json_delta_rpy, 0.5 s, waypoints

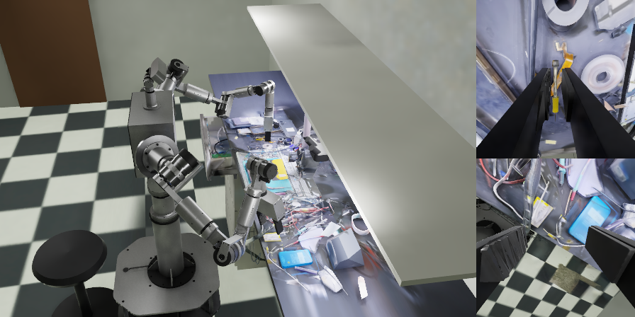R 349 -453 111, 24 3 -97, 58 -80 12, 72. L 487 298 12, 0 0 -100, -24 -97 0, 13. Camera 68 -1616 1218, 11 82 -56, 99 -14 0

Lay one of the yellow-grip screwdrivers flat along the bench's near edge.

{"right": {"position": {"x": -0.3, "y": -0.5, "z": -0.1}, "rotation": {"roll": -0.1, "pitch": 0.0, "yaw": 0.0}}, "left": {"position": {"x": -0.1, "y": 0.1, "z": -4.7}, "rotation": {"roll": 0.1, "pitch": 0.0, "yaw": 0.5}}}
